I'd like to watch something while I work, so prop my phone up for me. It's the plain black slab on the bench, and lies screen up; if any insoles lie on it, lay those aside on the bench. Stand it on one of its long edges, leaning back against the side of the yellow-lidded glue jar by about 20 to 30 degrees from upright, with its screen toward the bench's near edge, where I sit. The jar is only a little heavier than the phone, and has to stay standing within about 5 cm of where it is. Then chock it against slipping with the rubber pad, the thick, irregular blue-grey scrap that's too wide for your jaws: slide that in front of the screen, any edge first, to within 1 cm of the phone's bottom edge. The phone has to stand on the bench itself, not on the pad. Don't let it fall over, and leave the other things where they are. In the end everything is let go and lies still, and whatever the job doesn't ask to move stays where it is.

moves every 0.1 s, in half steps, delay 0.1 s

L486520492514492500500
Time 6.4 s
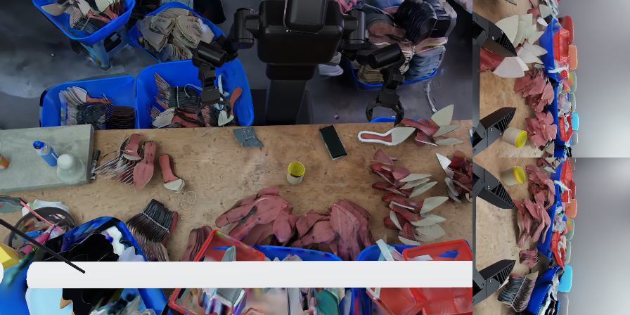C563 R488848463525525407404496473094e494873586 L655852463475527407403501526095e649874587

L474540484528486502500
L458534481528488502500
L460532481526486500500e541508411
L454532487526486500500e589476429
L468554500538478499500e617452456
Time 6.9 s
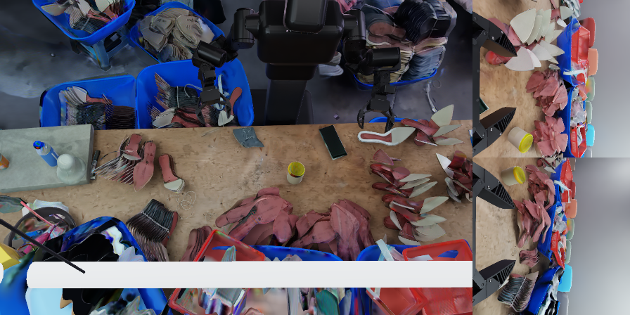C563 R488848463525525407404496473094e494873586 L648862459485546413401496515095e654877571

L458566521546474501500e630436474
L451580539552472501500e634424482
L463582549552474503500e618428488
L465600567558472503500e598434493
L465608575558474501500e574446493
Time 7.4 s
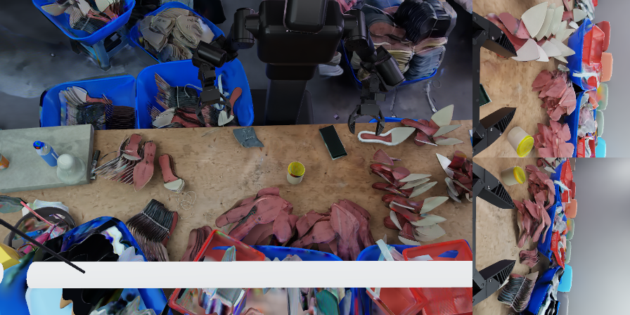C563 R488848463525525407404496473094e494873586 L640868459494558419400494503095e670870568

L461594567548482501500e550460491
L457568551530492502500
L463552543522490502500
L459550541522490502500e544460477
L457548539522490502500e583416451
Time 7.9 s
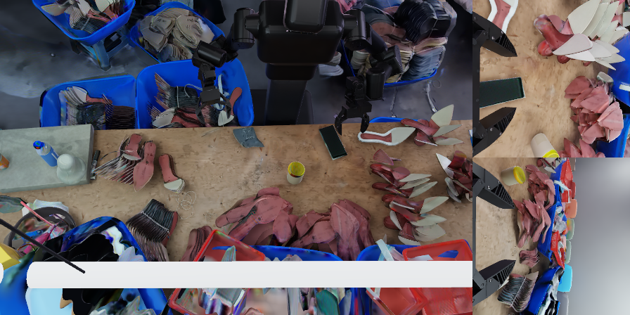C563 R488848463525525407404496473094e494873586 L632887473505581442401495484095e679862565

L463550543522492500500
L465546541520494500500
L478526524512496500500e531448442
L484520520510498498500e519456444
L480522520510496500500
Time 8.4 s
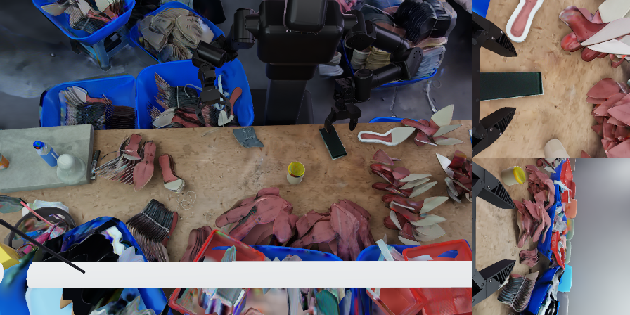C563 R488848463525525407404496473094e494873586 L624898481508590456403497476095e693845551

L482520518510496500500
L486516514508498500500
L492512508506498498500
L492512508506498500500
L494508506
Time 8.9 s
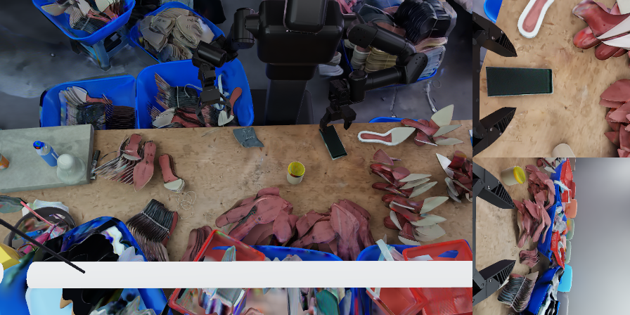C563 R488848463525525407404496473094e494873586 L621902485509593464404499472095e694839540

L494508506504498500500
L494508506e498486472
L494508504504498500500
L494506504
L496502500
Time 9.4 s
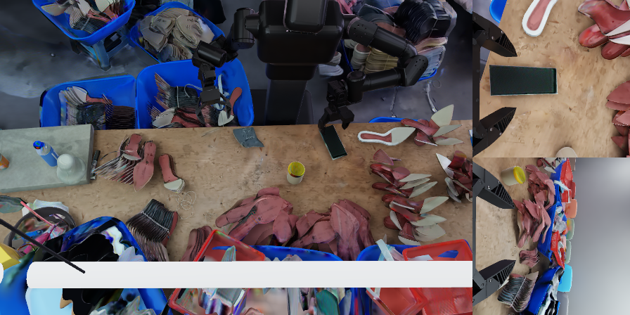C563 R488848463525525407404496473094e494873586 L619904487510594467404500471095e694837536

Le500494492
hold
hold
hold
hold
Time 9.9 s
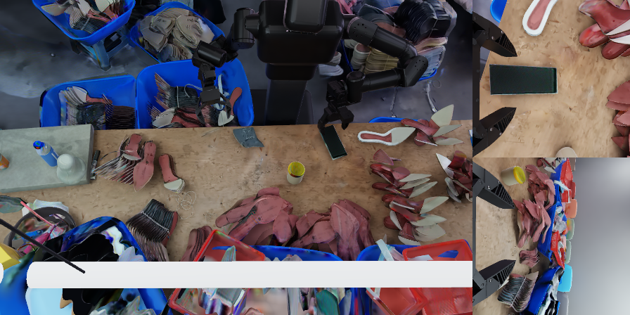C563 R488848463525525407404496473094e493873586 L619904487510594467404500471095e693837535

hold
R526510498508490496460 L504528490
R550518497518478494460 L508554478
R540512495512482496460 L510548482
R542512495512482496472e450488473 L508536490
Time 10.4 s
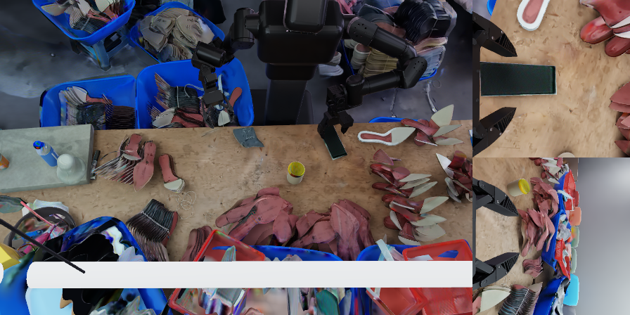C563 R494850463534531411407501464065e488873581 L620911484509594467404499471095e693838535

R560522497520474492487e437484457 L506534488
R560524495522474492494 L506532490
R562522493522474492500 L504524494
R566520493522472492500e453484429 L500514498500502498460
R566520493522472492500e455480433 L500506500500502498460
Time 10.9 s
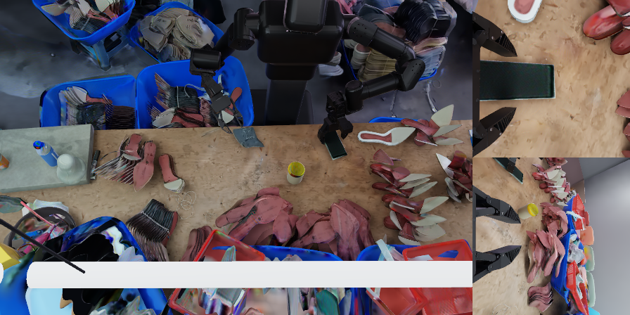C563 R510856463556543429418516446045e477871568 L621918482510594467404500471093e692840534

R560524493522472492500 L500500500500500500460
R564524493522472490500 L500500498500500500460e502490490
R566524495524472490500 L500500498500500500460e502490490
R568522495524470492500e473472434 L502500500500500500460
R562524493522472492500 L502478500498506498460
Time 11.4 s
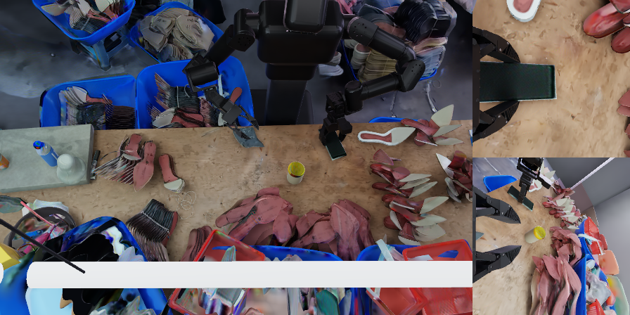C563 R527862462575549456436536432045e469866551 L621918482510594467404500471075e692839533

R564526493522472492500 L500456500496512496490
R566526497524472492500 L496450494490524492490
R566524495522472492500e481460434 L498458492488532490490
R566524495522472492500e481452434 L498466494490534490490
R560530495524472494500 L494466492490534490490
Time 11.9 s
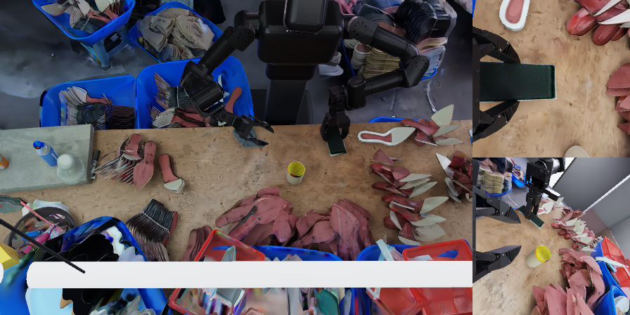C563 R545868461587548487459554427045e466858534 L621910482509592461401505490075e694835534

R564526497524472492500 L488470488488534488490
R564526495524472492500 L482472484488534490490
R566524495524472492500e531464422 L476476484490534490490
R566526495522472494500e539464421 L476478480488534490490
R538518495512484498500 L474480480488534490490
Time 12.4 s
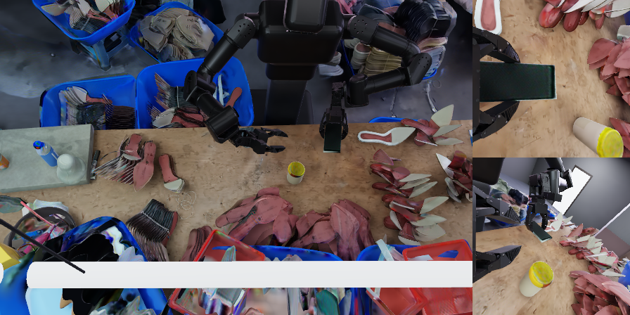C563 R561874461590539519483572433045e470850517 L617903479504587450403516521075e694831532

R512508498 L474480480488534490490
L472478480488534490490
L474478480490534488490
Re490486496 L474480480490534488490
Re488482496 L476480476488534490490
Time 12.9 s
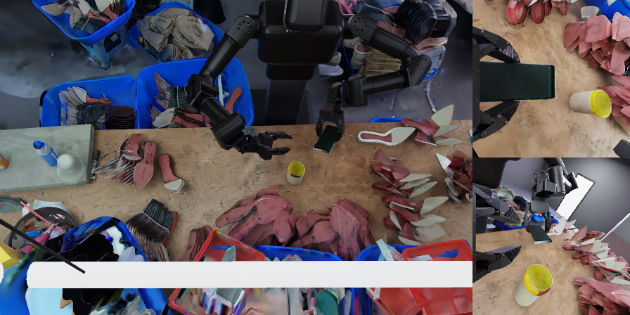C563 R564875460589538525487574434045e473848512 L611899475495582443417529548075e692831526

R496504498 L476480478488534490490
L476478480488534490490
L472478482488534490490
L474478480488534488490
L472478482490534488490
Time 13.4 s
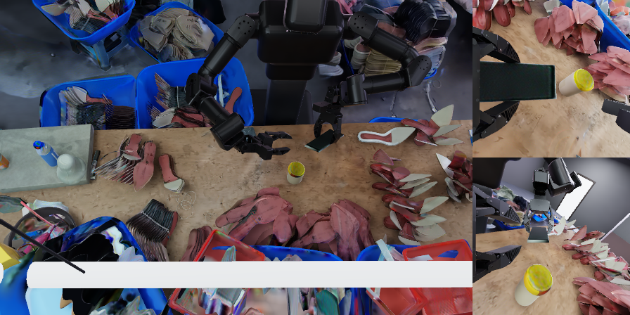C563 R564875460589538525486574434045e472846511 L605895470484577438439541567075e690828522

Re490486496 L474478482490534490490
Re490484496 L472478480488534490490
L474478482488534488490
L472480486488536488490
L474480484488534490490
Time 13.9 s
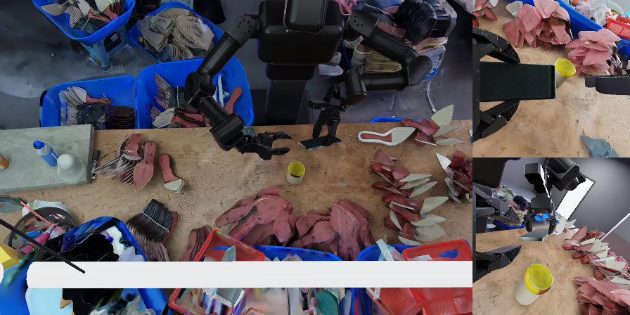C563 R564875460589539525486574434045e470845511 L598890465472573438467553578075e689825517

L474480486490534490490
L476480486490534488490
L486486494494520492490
L488490496494518494490
Re494488496 L484490494494524494490
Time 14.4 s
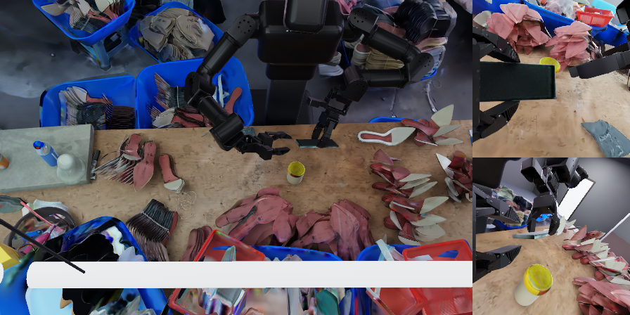C563 R564875460589538525486574434045e470844511 L592886461462571440491562578075e689820516

Re494488496 L486490494494522492490
L494494496496512494490
L492494496496510496490
L492492494496512496490
L490492494496514496490
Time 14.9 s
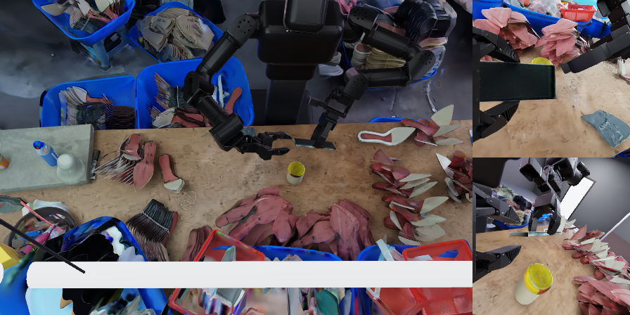C563 R564875460589539525486574434045e469843511 L589885460457570443505565576075e689815515

L492492494496514496490
L494494494496514494490
L496494496498510496490
Le502500504
hold
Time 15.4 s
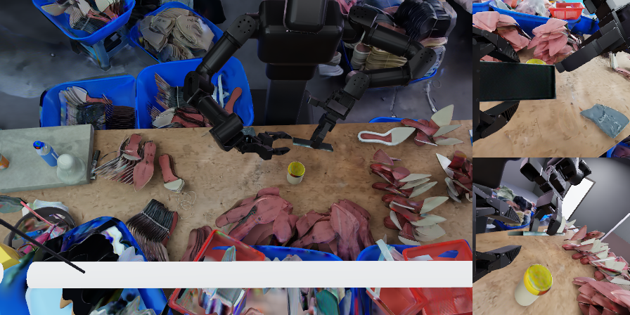C563 R564875460589538525486574434045e469843511 L587883459454570446515566573075e690812515

hold
hold
hold
hold
hold
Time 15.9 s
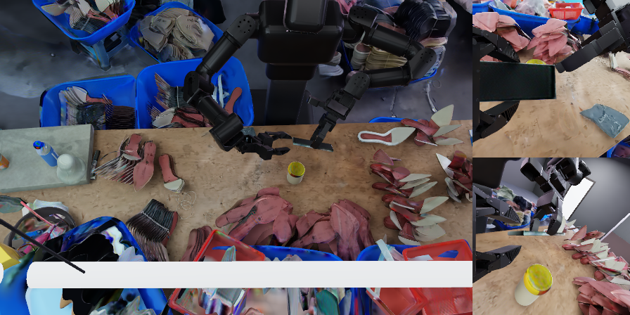C563 R564875460589538525486574434045e469843511 L587883459454570446515566573075e690813516

hold
hold
R516506504
R530512508
R536512511
R528510510
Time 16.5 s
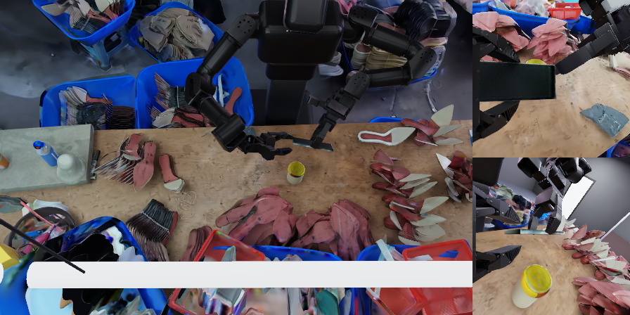C563 R568877461589539524486574434045e471844510 L587883459454570446515566573075e690813516

R522506508
R518506508502498500500
R516504506
R514506506
R514504506
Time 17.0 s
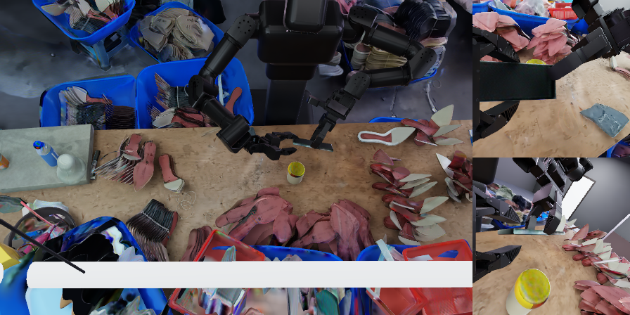C563 R572879462589539525486574435045e474846510 L587883459454570446515566573075e690813516

R514504506
R512504506
R506504504500498500460
R504502504500498500460
R504498502500500498466
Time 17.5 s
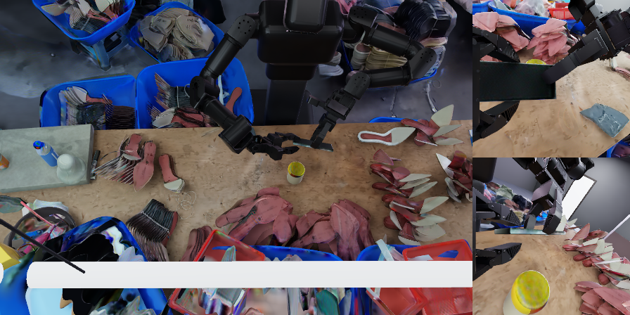C563 R574880463589539526486575435025e475847509 L588883459454570446515566573075e690813516

R502500500500500500484
R502500500500500500485e496494498
R502500500500500500485
hold
hold
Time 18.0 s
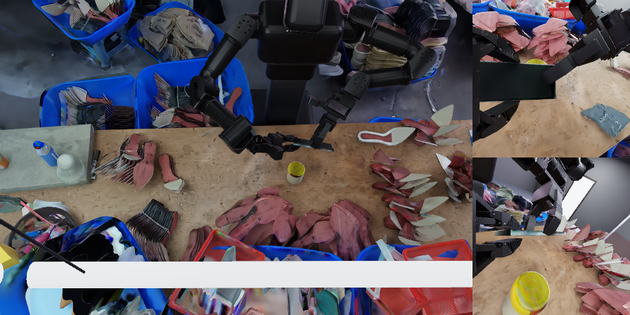C563 R575880463589538526487575435016e475847509 L588883459454570446515566573075e690813516

hold
hold
L498500500500500500520
L498500500500500500520
L498500500500500500518
L508506498500498498510
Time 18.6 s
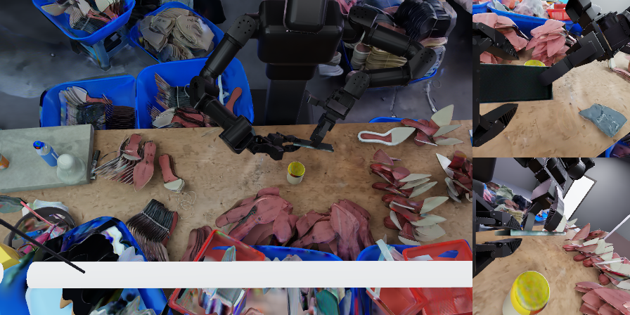C563 R575880463589539526486574435016e475847509 L586882459453570446515567573088e690813515

L508506498
L506504500
L504502500
hold
hold
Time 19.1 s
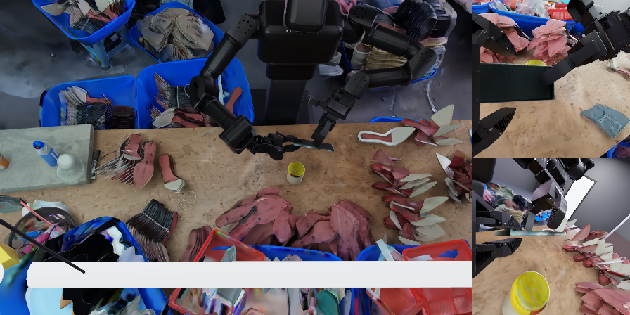C563 R575880463589539526486575435016e475847509 L587883459454570445515567573095e690813517

hold
L524486510
L546468519
L536470511
R476506490488494500490 L540484493
R452512483474488502490 L556492481
R458512487478492504490 L556498477
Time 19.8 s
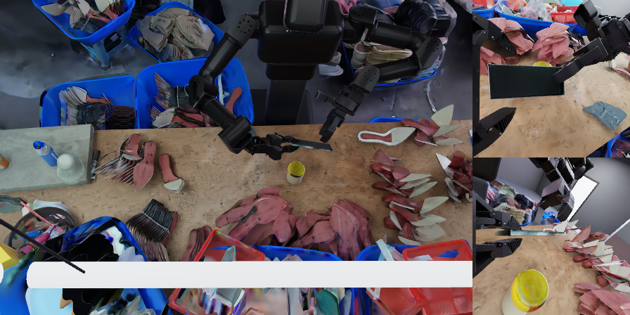C563 R571881461588540526489570430016e473845509 L597878460453570446516567573095e697810528

R468516490478490502490 L554496479
R462526485472486502490 L562496477
R466524487480490502490 L556496477
R474530486480492502490 L528498486
R478538482476490502490 L506498496
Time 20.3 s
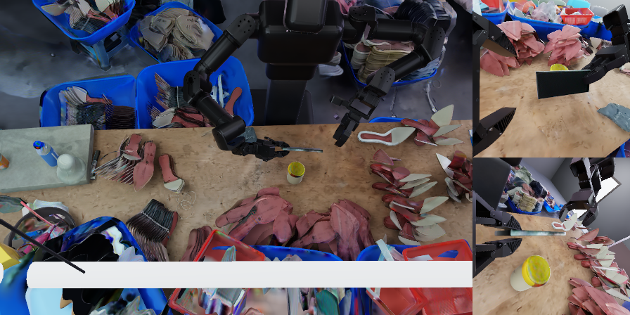C563 R562885457585547525495553415016e468842512 L610878456454570446515567573095e702811542

R478540486480492502490
R490524494490496502490
R492518494492496502490
R492520492490494502490
R492520490490496502490
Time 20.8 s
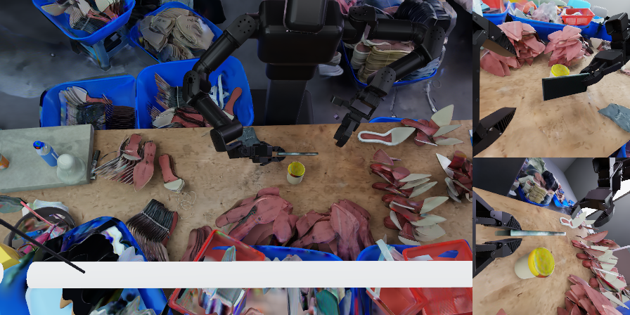C563 R558892454582552523500540409016e467843513 L611878455454570445515567573095e702811542

R496516494492496500490
R496514496492496500490
R496516496494498500490
R496514496494498500490
R496516496494498502490
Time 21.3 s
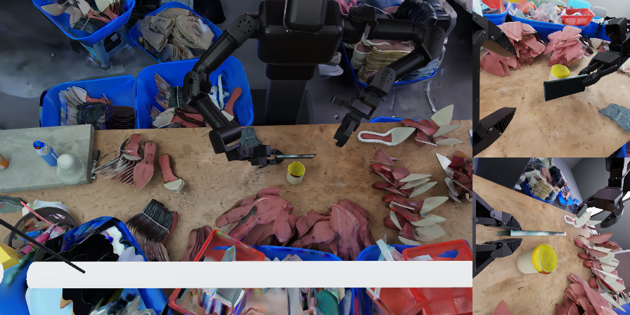C563 R556895453581554521503533406016e467843513 L611877455454570445515567573095e702811542

R498512498
R500508498
R502504500
hold
hold
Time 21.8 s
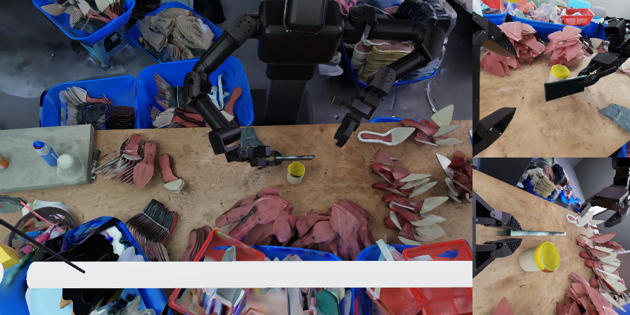C563 R556897452581555521503532405016e468844513 L611877455454570445515567573095e702811542

hold
R502516500502498498490
R500528498504498496490
R496532498506498496490
R496524496
R498518496504500498490
R500514500
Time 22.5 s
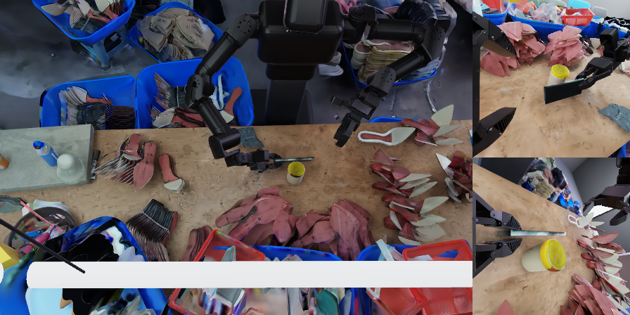C563 R556902451582552524506534406016e471846512 L611877455454570445515567573095e702811542

R500514498506500500490
R500514496508500500490
R498512494508500500490
R498510494506500500490
R500506496504502500523
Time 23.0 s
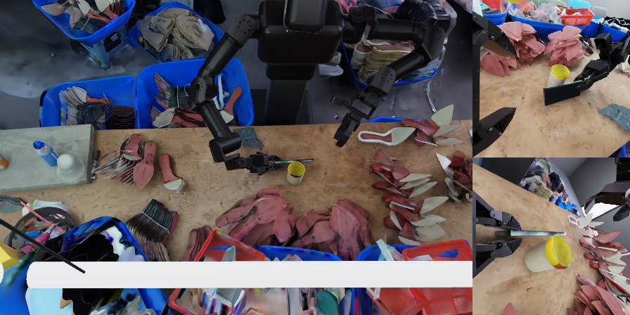C563 R556906451582550527507540408016e474848511 L611877455454570445515567573095e702811542

R500504498502502500523
R498504500500500502519
R498504500500500502508
hold
hold
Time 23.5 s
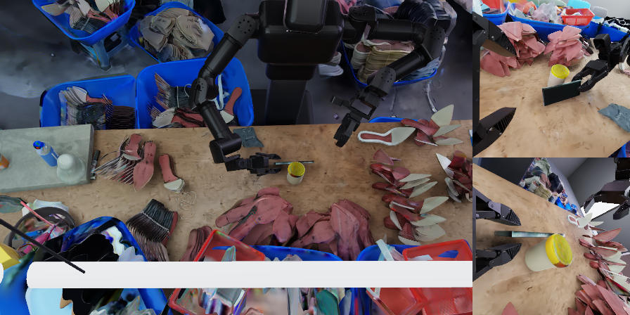C563 R556906451582549528506540409037e474848510 L611877455454570445515567573095e702811542

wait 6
R474484490
R450470483
R436462475
R460474483
R458484505496504508517
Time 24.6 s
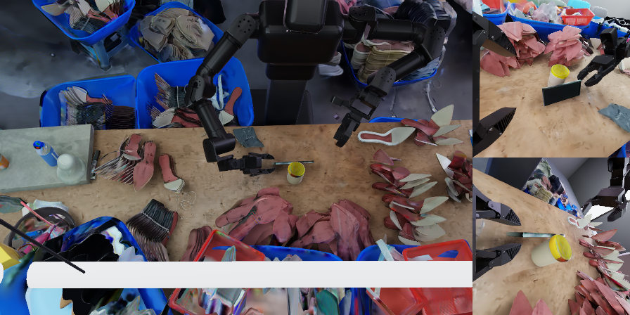C563 R547901448582550528506541409037e471844510 L611877455454570445515567573095e702811542

R444486525494504516517
R452488523496502514512
R462494533494504516500
R457500547492506524500
R459498549494504522500
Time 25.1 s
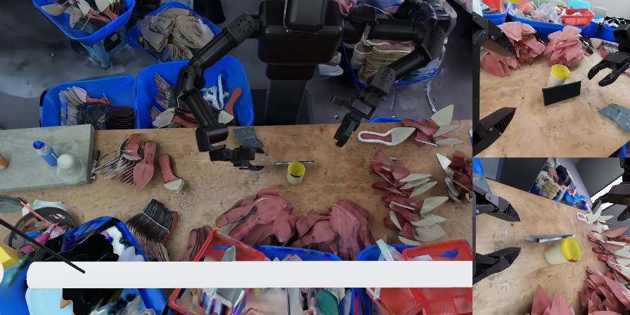C563 R535899453575563521496537407053e460838517 L611877455454570445515567573095e702811542

R465498549494502522500
R455500553492504526500e459472549
R459498547492504522500e467476545
R463498547494504520500
R457502553494506524500
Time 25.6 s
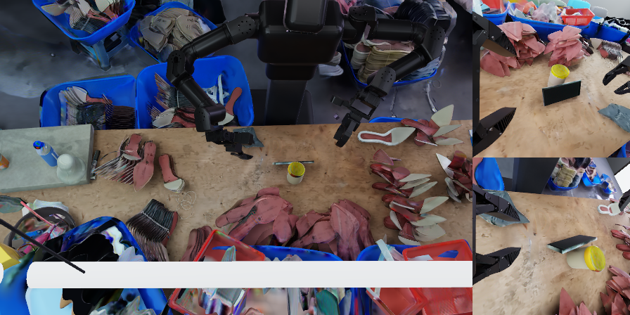C563 R523899465560579514484528405053e449830529 L611877455454570445515567573095e702811542

R463502549494504522500
R467504551492504522500
R463508555492506526500
R469508552494504522500
R473510552494504522500
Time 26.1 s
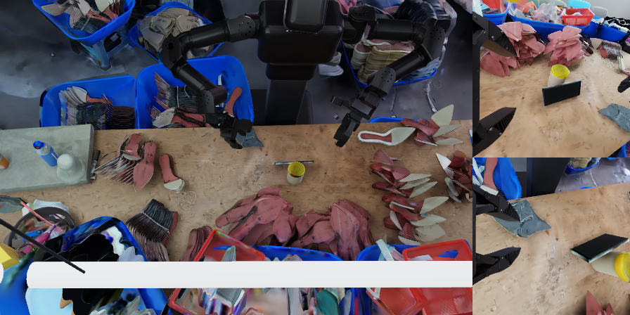C563 R513901477541591505473517405053e443821538 L611877455454570445515567573095e702811542

R469514554494504524500
R475512552496502520500
R486508532498502510500
R488506526498502508500
R484508526496502512500
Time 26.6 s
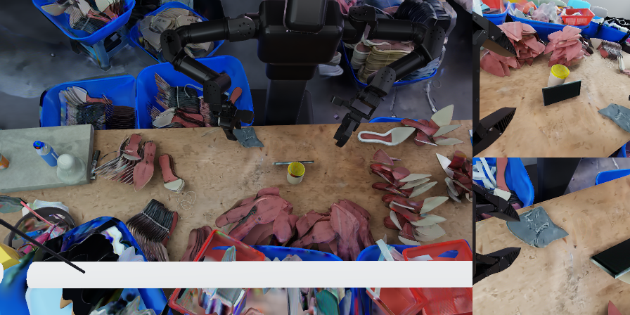C563 R506904488526597499468508406053e441817543 L611877455454570445515567573095e702811542

R488508528498502512500
R492506522498502508500
R494504516498502506500
R492504516
R494502512500500504500
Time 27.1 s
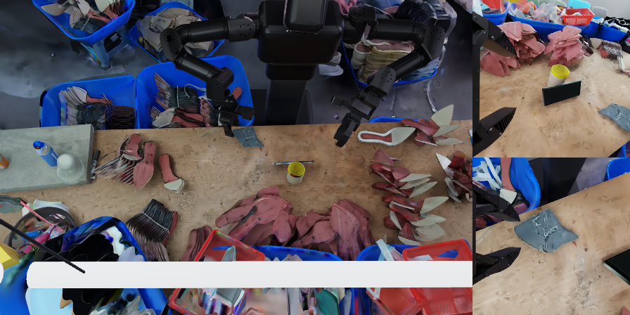C563 R503906493518598496465503406053e441816544 L611877455454570445515567573095e702811542

R494502512498500506500
R498504512
R498504512500500504500
R496502508
R502500504
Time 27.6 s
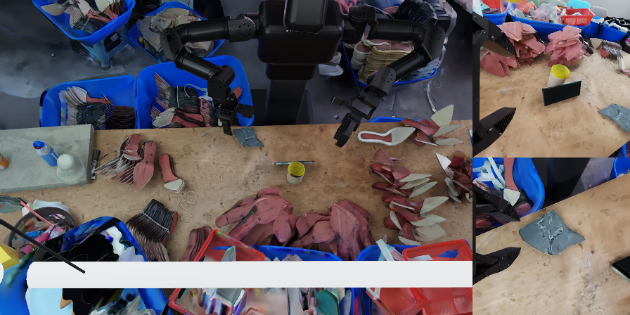C563 R501907495513599495464500407053e441816544 L611877455454570445515567573095e702811542

hold
hold
R502520500
R502540500
R500552504
R500552504
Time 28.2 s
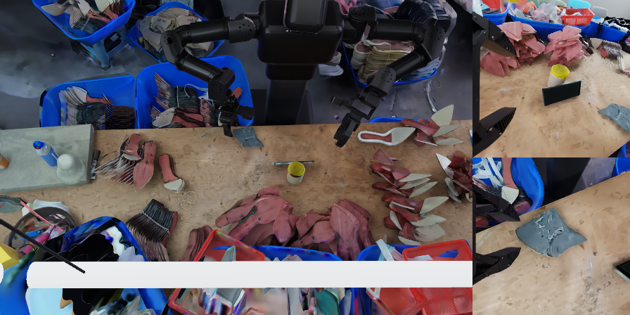C563 R502912495513599495465500406053e441819543 L611877455454570445515567573095e702811542

R520532498
R538512489
R556500477
R566498473
R552498481
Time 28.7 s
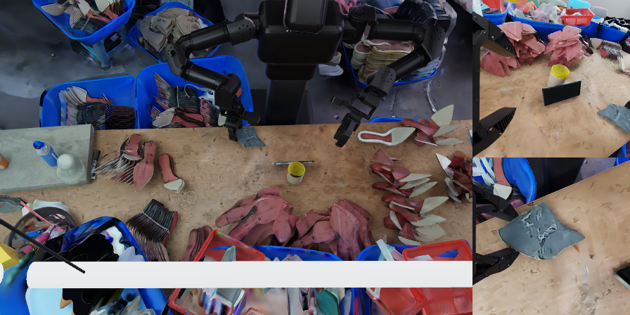C563 R508917493512599495465500406053e445829538 L611877455454570445515567573095e702811542

R500500500
R500500500500500500500
R484504504502502508500
R510502498
hold
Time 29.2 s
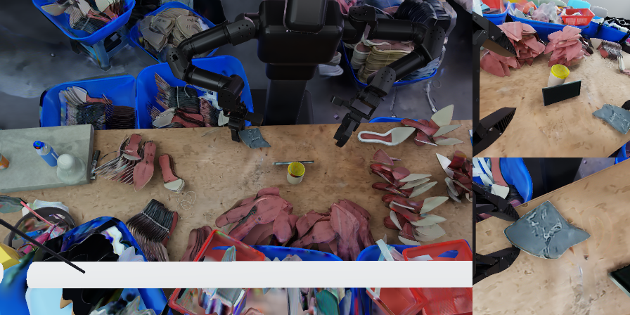C563 R510917492511599496464500407054e447832535 L611877455454570445515567573095e702811542

hold
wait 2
R512498496
R524494492
R538494483
R542496479
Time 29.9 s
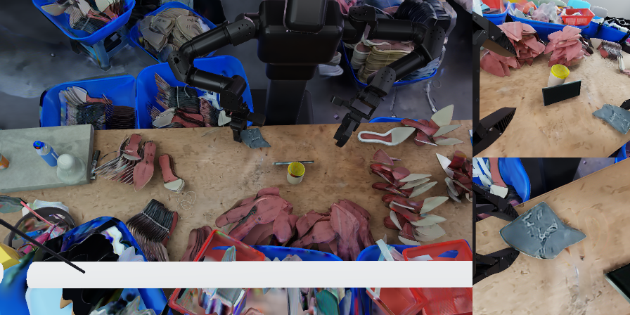C563 R513917491511599496464500407054e450834532 L611877455454570445515567573095e702811542

R546496477
R544496477
R544498475
R546498477
R546498477
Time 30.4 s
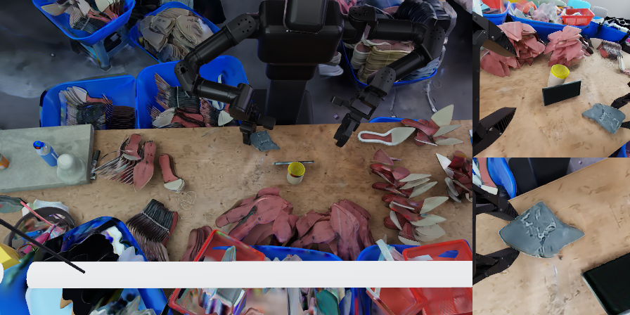C563 R525916487511599496464500407054e457836519 L611877455454570445515567573095e702811542

R546498477
R544498479
R546498479
R528498488
R524498488
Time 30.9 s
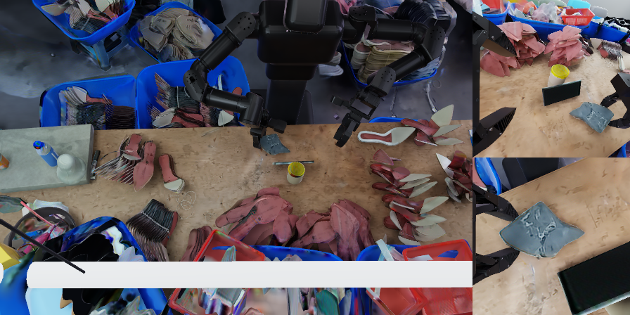C563 R535916483511599496465500407054e466836509 L611877455454570445515567573095e702811542

R526498488e516478472
R530498488e518472470
R512500492
R512500492
R516498492e510478482
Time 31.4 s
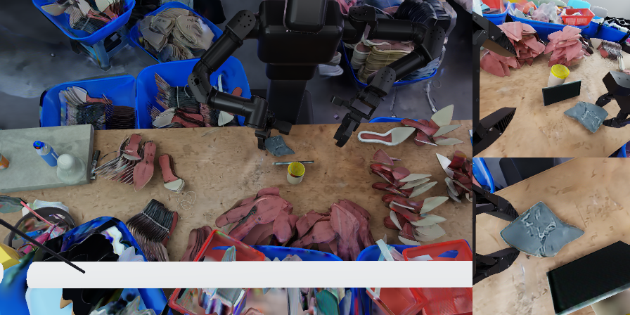C563 R540916481511599496464500407054e470833504 L611877455454570445515567573095e702811542

R518498492e508470480
R512498492
R512500494
R514500494
R514498494e508470484
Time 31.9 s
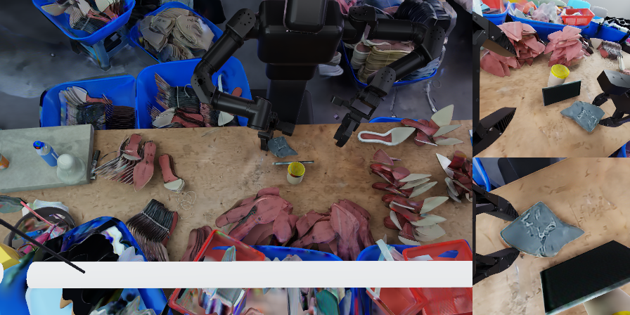C563 R543916479510599496464500407054e472830500 L611877455454570445515567573095e702811542

R510498496e504468486
R502498496
hold
hold
hold
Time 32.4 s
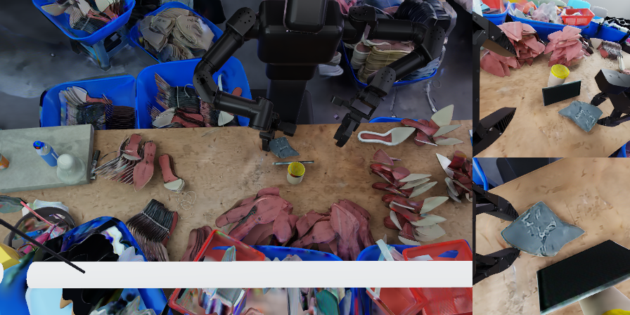C563 R545915479511599496464500407054e474826498 L611877455454570445515567573095e702811542

R512500494
R522498490
R524498488
R514498492e512476486
R510498492e508470486
R508498492
